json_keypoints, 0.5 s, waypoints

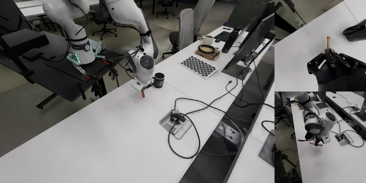R 487 13 59, -20 32 -93, 80 60 3, 12. Camera 741 -531 681, -32 60 -73, 88 48 0
{"arm": {"points": [511.4, -24.9, 170.3, 474.7, 3.6, 58.5, 500.0, 22.5, 59.5]}}

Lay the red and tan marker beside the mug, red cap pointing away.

{"arm": {"points": [630.7, 59.6, 168.4, 584.2, 61.7, 57.3, 589.7, 80.9, 57.2]}}
